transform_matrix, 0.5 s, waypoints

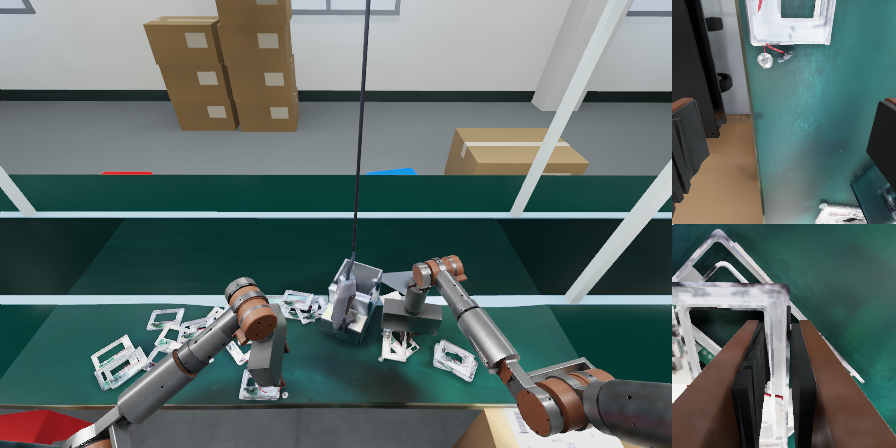R 631 -199 25, 5 -3 -100, -16 -99 2, 10. L 499 128 120, 0 -14 -99, 100 1 0, 71. Base. Camera 153 1 865, 75 0 -66, 0 -100 0
right matrix: 0.985 -0.165 0.052 0.631 -0.164 -0.986 -0.029 -0.199 0.056 0.020 -0.998 0.025; gripper: 0.010
left matrix: -0.009 1.000 0.002 0.499 0.991 0.010 -0.136 0.128 -0.136 0.001 -0.991 0.120; gripper: 0.071
base: 0.000 0.000 0.000

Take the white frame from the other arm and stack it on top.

right matrix: 0.984 -0.166 0.062 0.631 -0.164 -0.986 -0.033 -0.199 0.066 0.022 -0.998 0.039; gripper: 0.006
left matrix: -0.008 1.000 0.009 0.499 0.992 0.009 -0.122 0.127 -0.122 0.008 -0.992 0.120; gripper: 0.072
